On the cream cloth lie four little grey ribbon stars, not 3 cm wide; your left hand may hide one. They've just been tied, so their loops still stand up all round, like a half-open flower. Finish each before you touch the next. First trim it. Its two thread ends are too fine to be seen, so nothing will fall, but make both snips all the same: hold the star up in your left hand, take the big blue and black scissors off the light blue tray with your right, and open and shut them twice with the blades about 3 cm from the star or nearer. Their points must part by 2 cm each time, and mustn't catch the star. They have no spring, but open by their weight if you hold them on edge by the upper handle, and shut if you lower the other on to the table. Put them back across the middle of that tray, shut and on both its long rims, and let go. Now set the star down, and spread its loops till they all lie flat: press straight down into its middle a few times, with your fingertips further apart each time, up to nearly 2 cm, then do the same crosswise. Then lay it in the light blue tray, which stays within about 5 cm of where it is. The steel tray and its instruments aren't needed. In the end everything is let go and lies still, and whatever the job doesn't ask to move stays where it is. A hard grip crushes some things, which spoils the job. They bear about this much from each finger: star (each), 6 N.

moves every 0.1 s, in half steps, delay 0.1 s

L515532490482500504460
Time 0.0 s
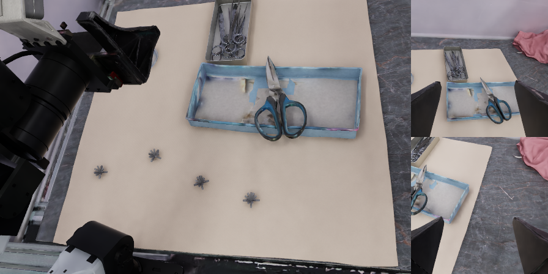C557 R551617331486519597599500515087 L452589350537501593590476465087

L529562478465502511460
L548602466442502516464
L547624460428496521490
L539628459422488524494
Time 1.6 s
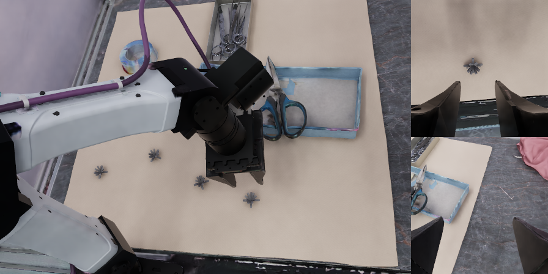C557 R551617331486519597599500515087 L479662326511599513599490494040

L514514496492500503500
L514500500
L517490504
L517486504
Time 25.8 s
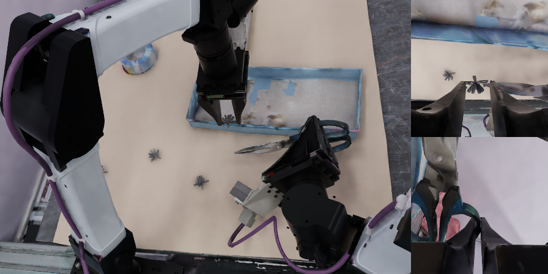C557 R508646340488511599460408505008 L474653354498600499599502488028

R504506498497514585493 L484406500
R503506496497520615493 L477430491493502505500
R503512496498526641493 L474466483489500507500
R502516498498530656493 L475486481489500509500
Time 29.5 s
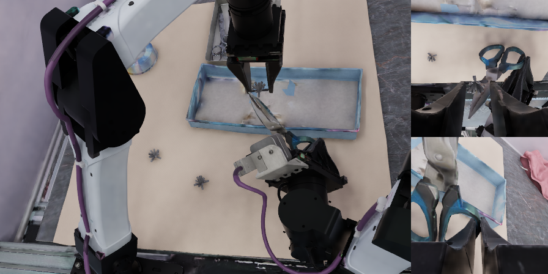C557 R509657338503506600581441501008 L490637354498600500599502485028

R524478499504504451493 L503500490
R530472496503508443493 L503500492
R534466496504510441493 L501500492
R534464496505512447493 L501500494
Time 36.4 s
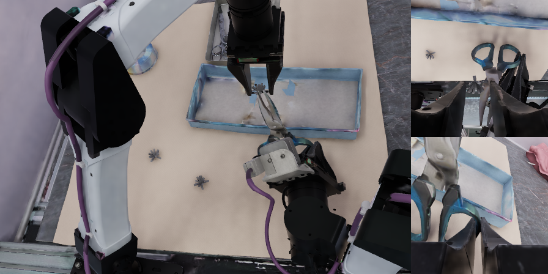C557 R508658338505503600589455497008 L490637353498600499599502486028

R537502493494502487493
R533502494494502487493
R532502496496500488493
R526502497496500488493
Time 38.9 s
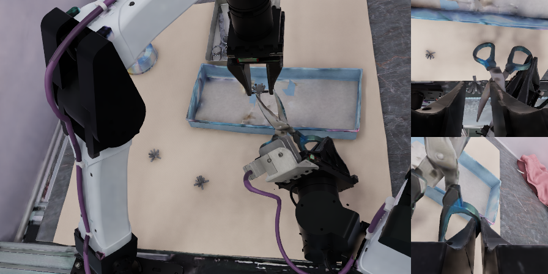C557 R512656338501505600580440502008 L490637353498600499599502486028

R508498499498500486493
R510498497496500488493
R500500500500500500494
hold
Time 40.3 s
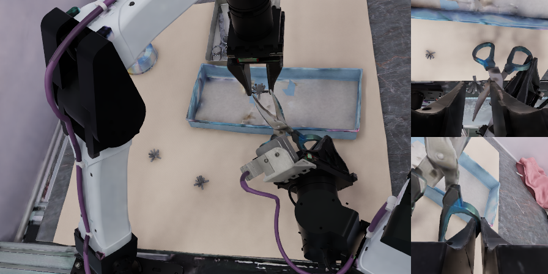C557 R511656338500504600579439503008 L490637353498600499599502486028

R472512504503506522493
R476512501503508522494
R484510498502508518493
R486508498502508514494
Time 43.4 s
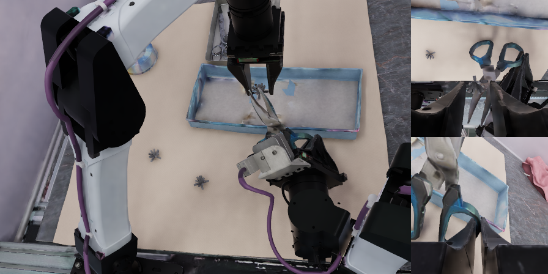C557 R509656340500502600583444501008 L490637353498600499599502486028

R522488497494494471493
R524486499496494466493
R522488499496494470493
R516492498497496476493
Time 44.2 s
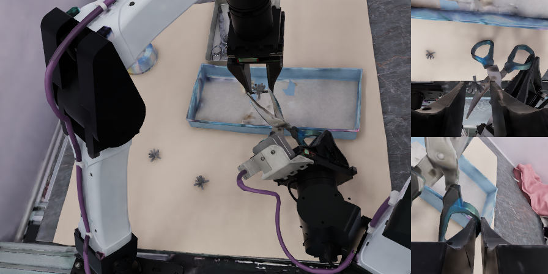C557 R512654340498504600574433504008 L490637353498600499599502486028

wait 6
R492504501501500508494
R486510500502502516494
R478514501503504524494
R472516504504506528493
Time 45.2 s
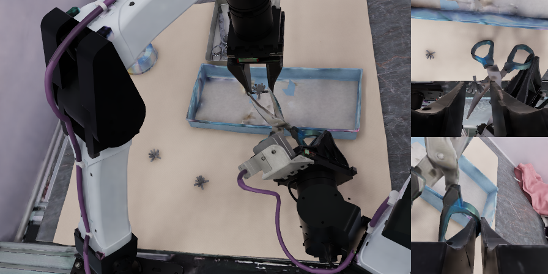C557 R511655340498504600576435504008 L490637353498600499599502486028

R470516502504508528493
R473514497501508526494
R479512497501508522493
R483510496500508518494
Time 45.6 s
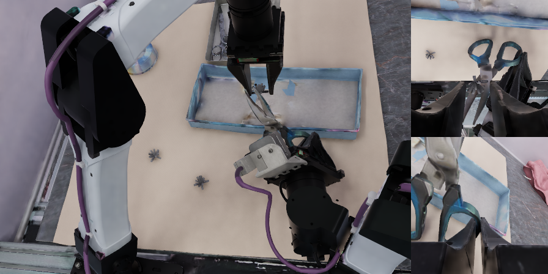C557 R507656341499502600583444502008 L490637353498600499599502486028

R482508498502508514494
R482508498502506512493
R482506498501506510494
R484504498501506508493
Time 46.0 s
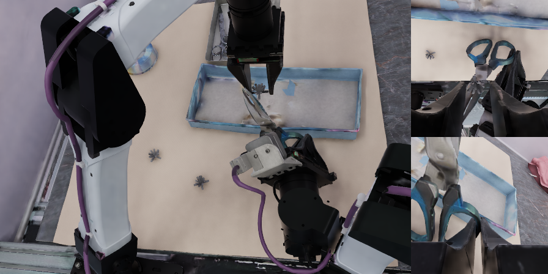C557 R504658341500502600586449501008 L490637353498600499599502486028

R488504498501506506493
R492504497501504504494
R492502497
R492504497
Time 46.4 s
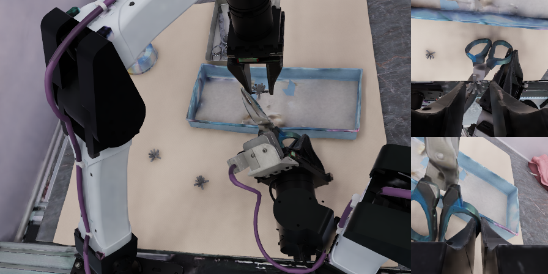C557 R503658342501501600587450499008 L490637353498600499599502486028

R500500500500500500493
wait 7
L468500516
L436500533
L410514540504506499500
L395524546510512499500
R500486502487498524494 L385540547516522496500
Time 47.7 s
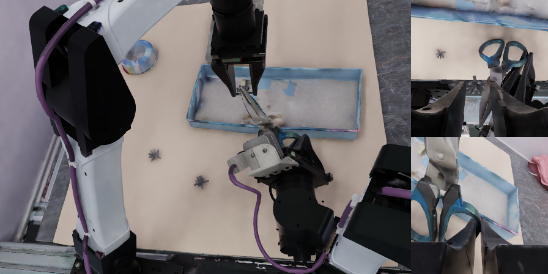C557 R503658342501501600587450499008 L481639355496600495599503488028

R499470506474498548493 L382552554520530495500
R499458510460496568494 L374564567524534495500
R495444511456496580494 L369568578528534496500
R492452517448500581494 L367572580528536498500
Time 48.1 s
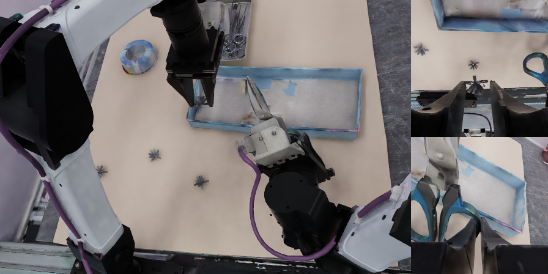C557 R503657342500512599591459505007 L464646358497600497598502481028

R487468522439500574494 L369572580530538498500
R477482527429500560494 L390568573528536498500
R479488527422500551494 L412562566526534499500
R481490525416498539494 L452554549516528500500
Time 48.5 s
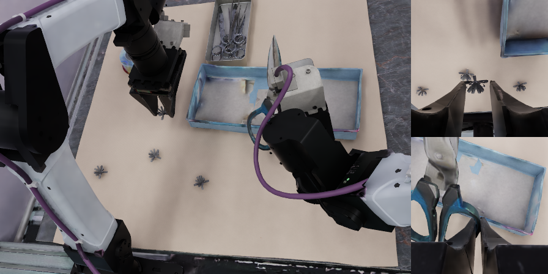C557 R504652346494537593599492509007 L443658364499600503596502471028

R483494522414498533494 L478552535504520501500
R482508520413496525494 L493546521498514502500
R486526514410494518494 L495550509492508503500
R489532506416494505494 L497538506492506503500
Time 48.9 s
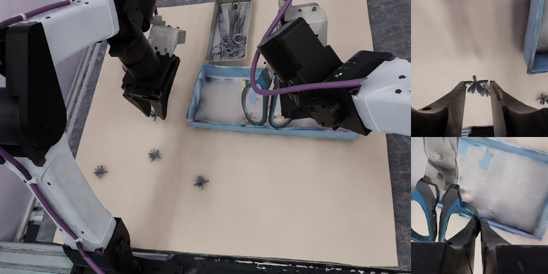C557 R503650356487572568599512506007 L436665368500600507593503463028

R489524506423496498494 L497526506496504501500
R490520501440498488494 L497520504
R494520497451498482494 L497516506
R504524485463498481494 L499516506
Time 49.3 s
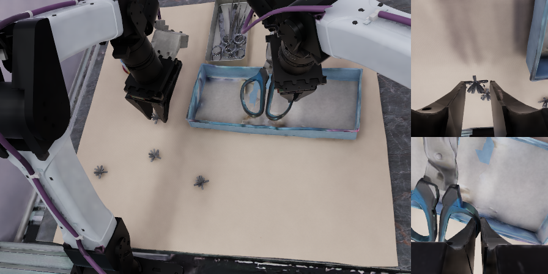C557 R501657362489592538599510503007 L436667368499600506592503462028

R510522485473500481494 L499516504
R512516482484500486494 L499514504
R507508489491500493494 L499510504
R500496498 L498504502
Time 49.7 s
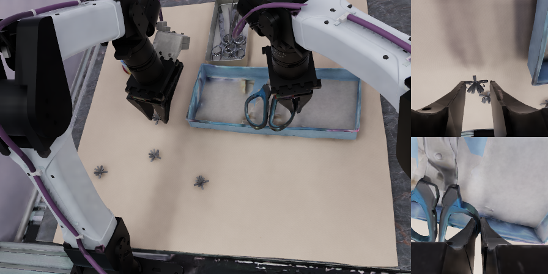C557 R503664359499598521600501502007 L436668369499600505592503461028

R493490509
R490486515508500503494
R488484518508500503494
R488484516508500503494
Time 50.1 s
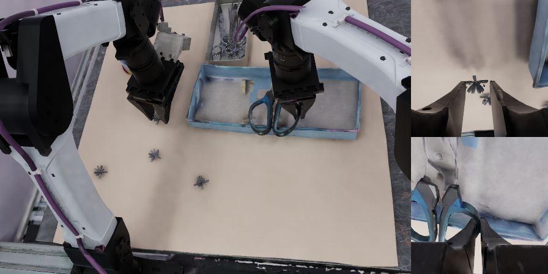C557 R504666358501598518600499502007 L436669369499600505592503460028

R488484518511500505494
R488482516511500505494
R488480516511500505494
R488480516511500505494
R490480515511500505494
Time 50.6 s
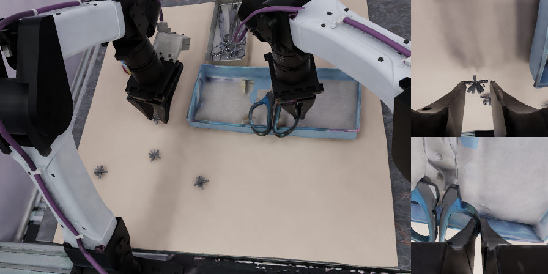C557 R504666358501598518600498502007 L436669369499600505592503460028

R490480515509500505494
R494482513508500503494
R497482508506500501494
R499482506
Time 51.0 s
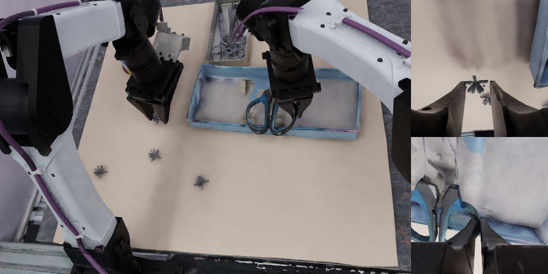C557 R503666359500598520600499502007 L436669369499600505592503460028

R499484504
R499484504
R499484504
R499484504
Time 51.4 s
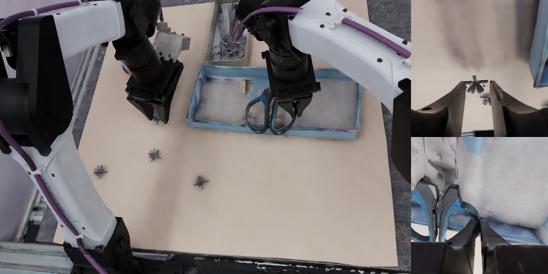C557 R502666359500598521600499502007 L436669369499600505592502460028

R500490500
R502496498
R503504496
R503510496
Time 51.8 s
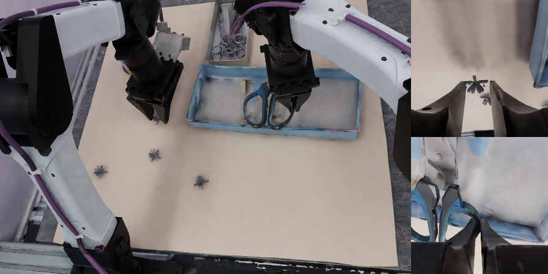C557 R502663360499597524600501502007 L436669369499600505592502460028

R503510496
R503510496
R503510496
R503510496
R503510496
R510512487496502499494
R517514478494504499494
R516514480494504499494
R505498495
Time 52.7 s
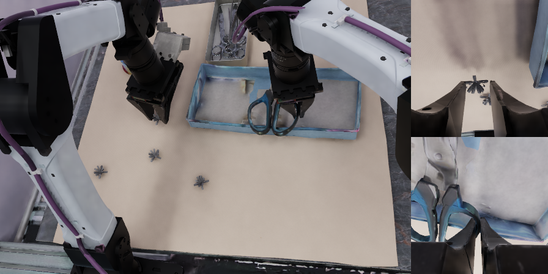C557 R503665358501598520600499502007 L436669369499600505592502460028

R495488511507504505494
R495490511505504505494
R497492508505504505494
R499496506502504504494
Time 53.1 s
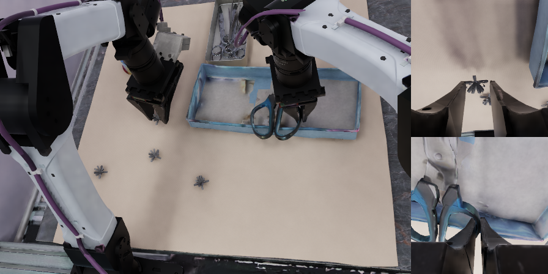C557 R504666356502598519600497502007 L436669369499600505592502460028

R499498506
R499498506
R501506504
R501512504500504502494
R500516502
R502516502498502500494
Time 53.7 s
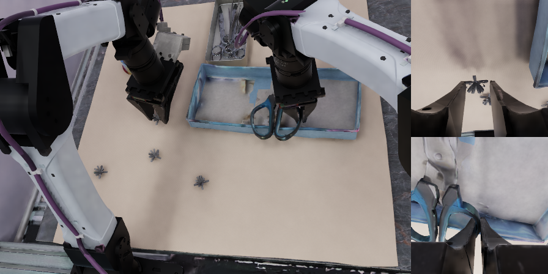C557 R504667356502598519600498502008 L436669369499600505592502460028

R502516502
R502516502
R502516502498504500522
R502516502498504500522
R502516502498502500519
R502516502
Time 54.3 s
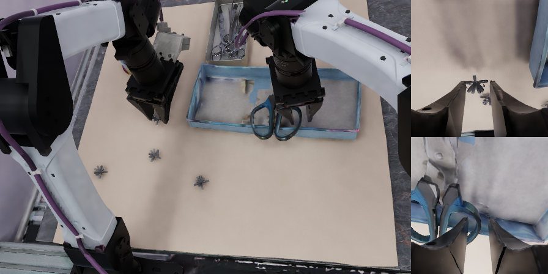C557 R504667356502598519600498502028 L436669369499600505592502460028

R502516502
R502516502
R504516499
R504514498 L500510498496500502500
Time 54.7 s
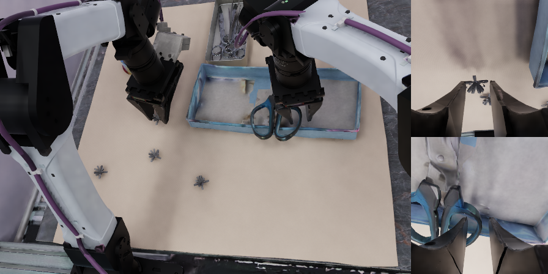C557 R504667357502598519600498502028 L436669369499600505592502460028

R502514498 L499520494492500503500
R498494500500502502500 L499528490490500503500
R497476504504500503500 L498536488486500504500
R495454507509500507500 L498536488486500504500
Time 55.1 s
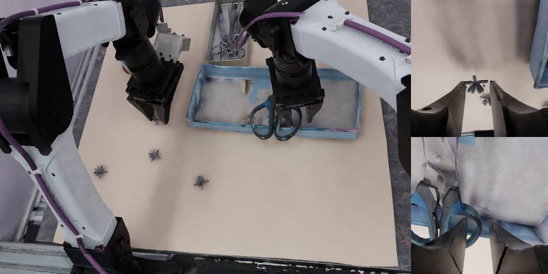C557 R504668357502598519600498501028 L436670369499600504592502460028

R493432509513500508500 L498534488488500504500
R491408511518500512500 L499524492492500503500
R492386513522500515500 L499518496
R507372507520500514500 L499516496
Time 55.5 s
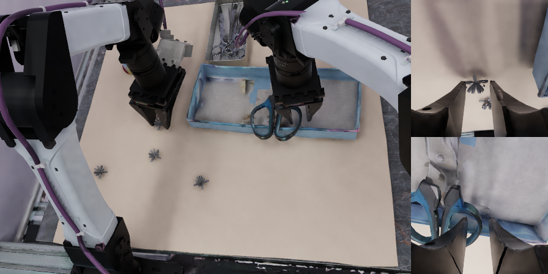C557 R504666357501598520600499501028 L436672368499600500592501460028

R520372499516500512500 L499516496
R557392487511500507500 L499514496496500502509
R592414476504498503500 L499514496496500502509
R621440468 L500512498496500502507
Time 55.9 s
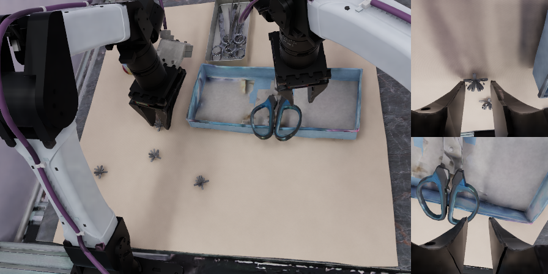C557 R508653357498596526600503499028 L436673367499600500592501460032

R624450476507494505500 L500506498
R603468485511492509500 L501474510510502499500
R580482492513488508500 L503442522522500497500
R539482503513488508500 L504422528529500494500
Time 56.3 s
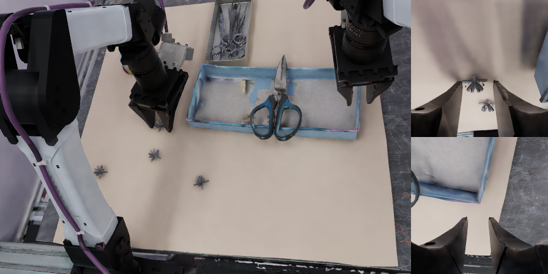C557 R530651351500597523600501494028 L436674367498600498592501460036

R505480507513486508500 L506404531535500493500
R487474512513488506500 L501420524529476494500
R487472508511490507500 L498446514519454493500
R488470504509490505500 L492486501503416492500
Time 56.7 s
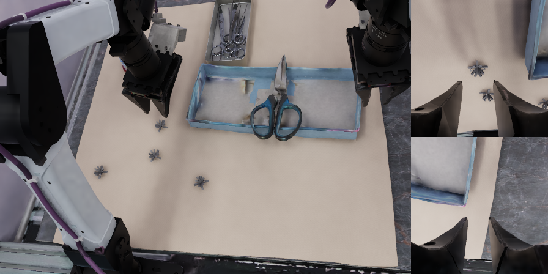C557 R534652351498597524600503496028 L437665370500599510592504462036

R488470502509490505500 L485510494493386489500
R490472501509492505500 L485526490487382490500
R492476501506494503500 L490540485481390492500
R494488501 L498532484483424494500
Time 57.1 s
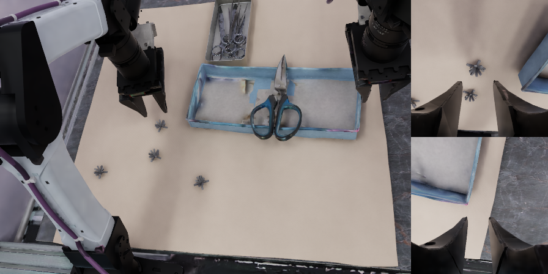C557 R533649352496596528600505499028 L434665370500600509599499511036

R496502499 L502518486490454497500
R498508498 L501502490496478499500
R500508500 L499498492498488500500
R500508500 L497498492498494500500
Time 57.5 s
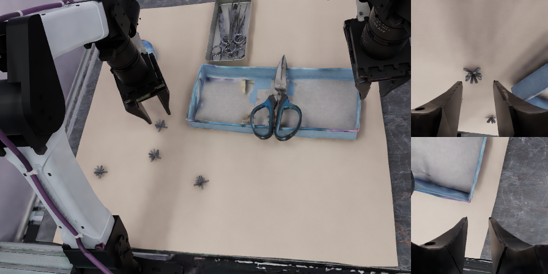C557 R532647352494595529600505501028 L434669370499600504594499534036

R500506500 L497498492
R500506500 L497498492
R500506500 L497498492
R500506500 L497498492
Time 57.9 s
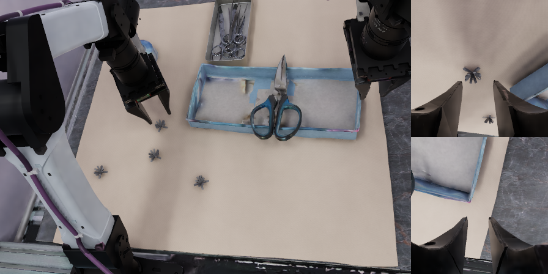C557 R532647352494595529600505501028 L434669370499600504593499536036

R500506500 L499498494
R500506500 L500496498
R500506500 L500496500
L500496502
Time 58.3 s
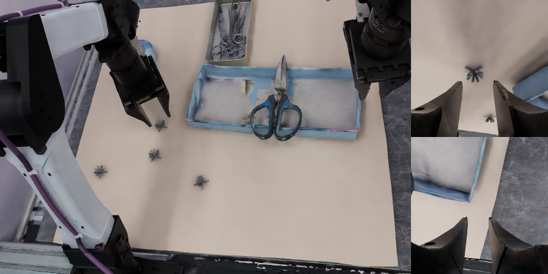C557 R532648352495596529600505501028 L434669368499600503593500537036

L500496502
L500496502
L501496504
L500496502
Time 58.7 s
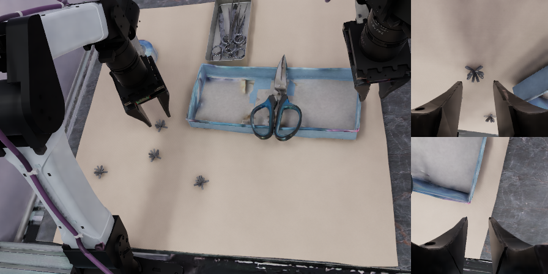C557 R532648352495596528600505501028 L434669368499600503593500537036

hold
hold
hold
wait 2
L500500502500500500470
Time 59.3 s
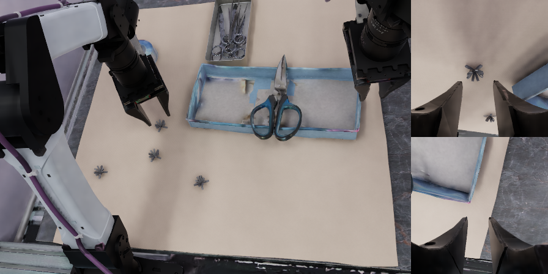C557 R532648352495596528600505501028 L434668369499600503593500537036

L500500502500500500470
L500508500498500500479
L500514498496500501500
L499520494492500501500
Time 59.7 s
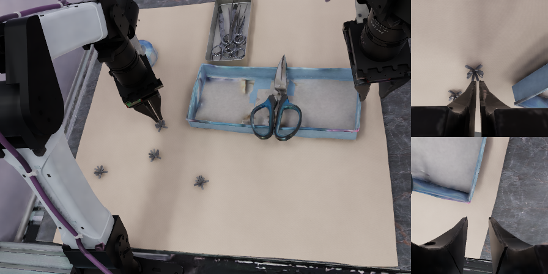C557 R532648352495596528600505501028 L434668369499600503593500537002

L499526492490500501500
L499530490488500500500
L501534490488500500500
L501534490488500500500
L499530490488500502500
